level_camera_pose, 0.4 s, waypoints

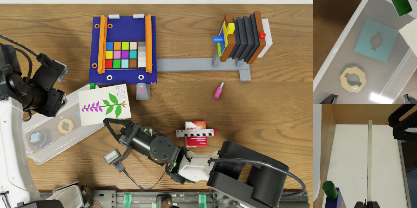R -131 711 191, -86 -1 51, 1 -100 -2, 3. L -267 668 245, 15 94 30, 90 -1 -43, 40. Camera 890, 1 94 33, 100 -1 0
R467678298414499551501400498003 L433667311515594530590499457040

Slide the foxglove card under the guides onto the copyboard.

R478686308423500564500400500000 L439663316520591536574510433040
